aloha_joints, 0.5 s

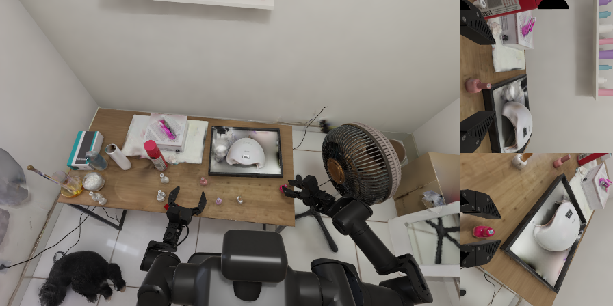R joints 15 -63 -5 -132 -55 48 11, 427 -225 101, 51 49 -71, 69 -73 0, 40. L joints 46 14 9 -144 14 16 -3, 380 229 149, 96 -15 -25, -16 -99 -1, 108. Camera 32 58 1183, 46 1 -89, 5 -100 2
[0.809, 0.248, 0.155, -2.511, 0.236, 0.276, -0.057, 1.00, 0.265, -1.103, -0.084, -2.310, -0.961, 0.843, 0.190, 0.37]

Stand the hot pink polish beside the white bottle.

[0.809, 0.248, 0.155, -2.511, 0.236, 0.276, -0.057, 1.00, 0.273, -1.110, -0.085, -2.284, -0.943, 0.820, 0.217, 0.37]
